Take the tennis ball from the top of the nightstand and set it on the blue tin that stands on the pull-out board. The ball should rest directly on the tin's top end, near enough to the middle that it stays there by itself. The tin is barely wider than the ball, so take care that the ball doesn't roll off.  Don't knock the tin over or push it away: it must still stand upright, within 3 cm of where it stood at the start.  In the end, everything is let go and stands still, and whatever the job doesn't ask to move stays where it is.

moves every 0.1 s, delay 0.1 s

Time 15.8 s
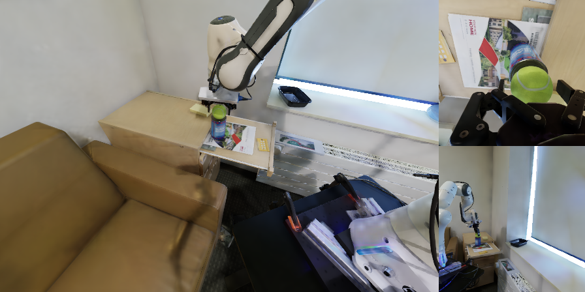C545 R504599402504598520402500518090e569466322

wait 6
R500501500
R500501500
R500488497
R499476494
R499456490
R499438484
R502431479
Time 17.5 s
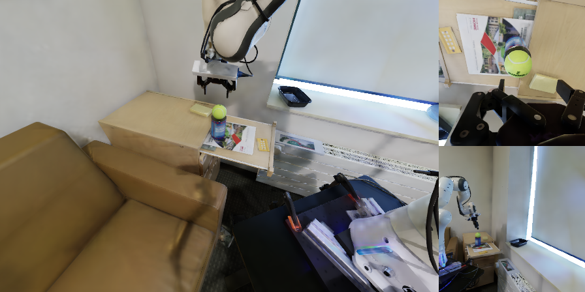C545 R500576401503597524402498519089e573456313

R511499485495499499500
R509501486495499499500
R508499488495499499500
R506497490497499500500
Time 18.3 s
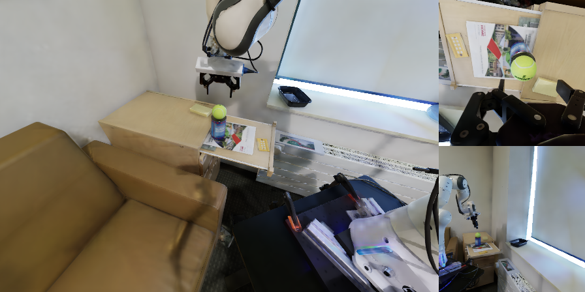C545 R503575397504598520402500518089e575454311

hold
R499502501
R499501502
R499501502
R499501502
R499501502
R499501502
R499501502
R499501502
R499501502
R499501502
R499501502
R499501502
R498501502
R498501502
R498501502
R498501501
R499501501
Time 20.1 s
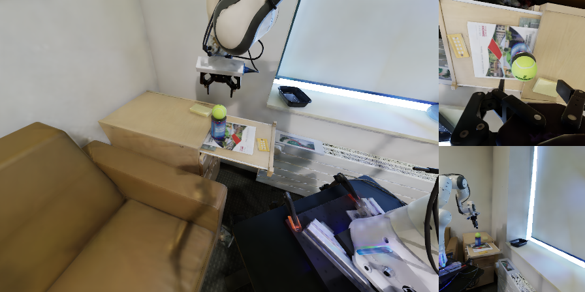C545 R503575397504598520402500518089e576453310

hold
hold
hold
hold
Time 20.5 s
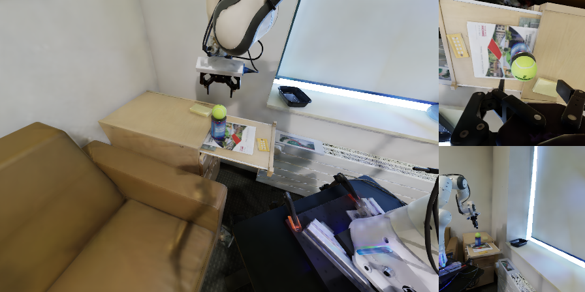C545 R503575397504598520402500519089e576454310

hold
hold
hold
hold
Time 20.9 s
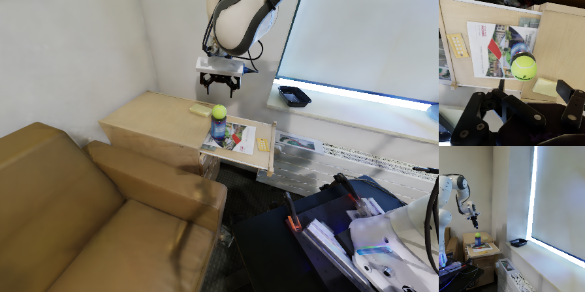C545 R503575397504598520402500519089e576454310

done
